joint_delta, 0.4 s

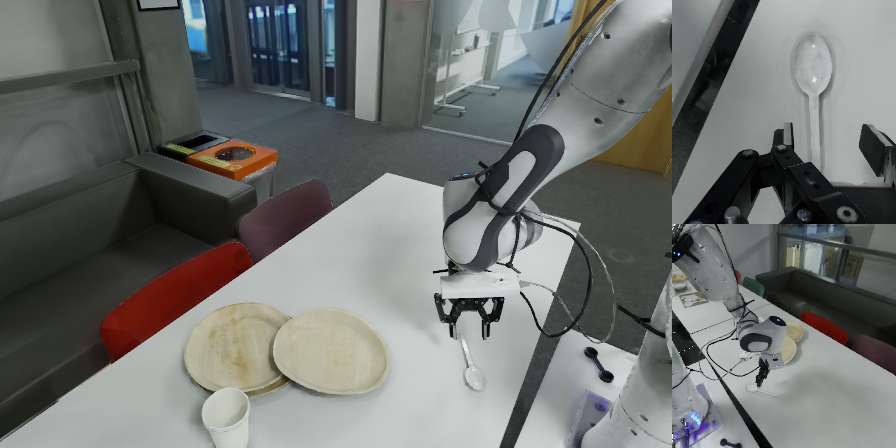R joints 3 0 -18 -159 3 147 42, 307 -81 79, -23 8 -97, 85 51 -16, 56. Camera 131 591 727, 53 -67 -51, -78 -62 0

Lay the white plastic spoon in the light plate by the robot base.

R495462496458458541494500
